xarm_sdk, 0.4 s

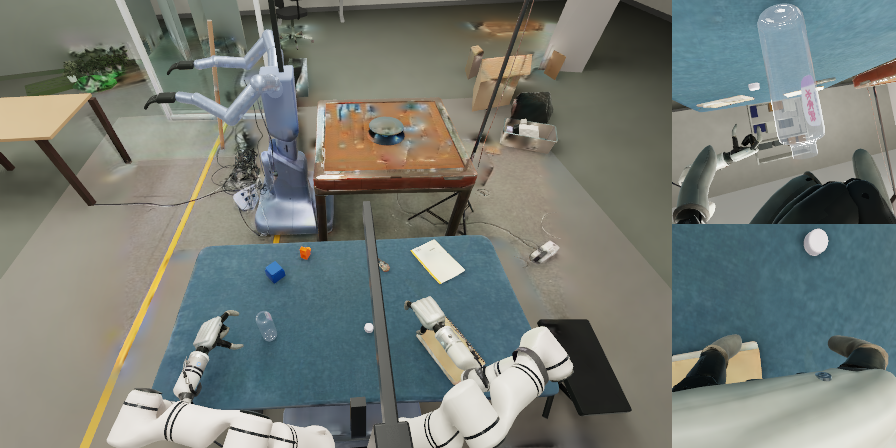R 382 -241 135, 18 25 -95, 91 32 26, 77, tips 3 82 138, -3 149 139, -16 84 83, -30 82 72, -46 85 63. L 383 380 152, 28 -87 -39, 96 23 18, 98, tips 26 66 143, 31 153 143, 36 81 84, 45 81 68, 59 83 57. Camera -127 42 1236, 67 -3 -74, -7 -100 -3
right.set_servo_cartesian([382.3, -240.9, 135.2, 164.5, -10.0, 112.0])
right.set_gripper_position(657)
right.move_thumb(3.4, 81.8, 137.8)
right.move_index(-2.9, 149.3, 139.2)
right.move_middle(-16.4, 83.6, 83.2)
right.move_ring(-29.8, 82.5, 71.6)
right.move_little(-46.0, 85.4, 63.2)
left.set_servo_cartesian([382.9, 379.9, 152.4, 155.2, 64.4, 80.8])
left.set_gripper_position(850)
left.move_thumb(25.8, 66.2, 143.4)
left.move_index(30.8, 152.6, 143.0)
left.move_middle(35.6, 81.0, 84.3)
left.move_ring(44.9, 81.0, 67.6)
left.move_little(59.1, 82.7, 56.6)

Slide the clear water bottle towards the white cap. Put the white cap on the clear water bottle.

right.set_servo_cartesian([400.4, -194.7, 109.9, 170.0, -6.5, 115.7])
right.set_gripper_position(582)
right.move_thumb(3.5, 84.3, 136.2)
right.move_index(-3.2, 146.5, 139.5)
left.set_servo_cartesian([391.6, 386.7, 132.9, 164.7, 70.9, 88.2])
